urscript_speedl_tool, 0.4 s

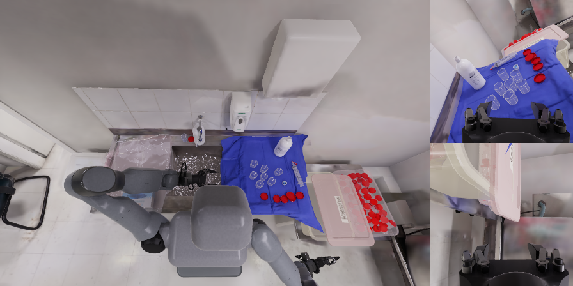R 814 1393 -101, 94 29 20, 28 -96 5, 67. L 32 1009 311, 86 48 18, -7 46 -88, 68. Camera 1637, 2 88 47, 100 -2 0

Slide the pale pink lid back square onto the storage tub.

speedl(in_tool([0.083, -0.030, -0.017, -0.08, 0.20, -0.08]), a=5) # right
rq_move(64) # right
speedl(in_tool([0.000, 0.000, 0.000, 0.00, 0.00, 0.00]), a=5) # left
rq_move(60) # left
